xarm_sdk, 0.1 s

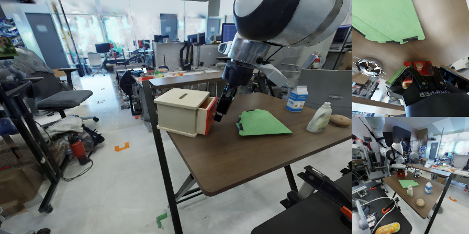R 593 180 60, 18 18 -97, -71 70 0, 45. Camera 244 441 268, 85 -27 -45, -32 -95 -4
arm.set_servo_cartesian([592.7, 180.5, 60.3, 179.9, 15.0, -134.7])
arm.set_gripper_position(429)

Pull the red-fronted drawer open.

arm.set_servo_cartesian([592.7, 180.4, 60.3, 179.7, 15.0, -134.9])
arm.set_gripper_position(393)
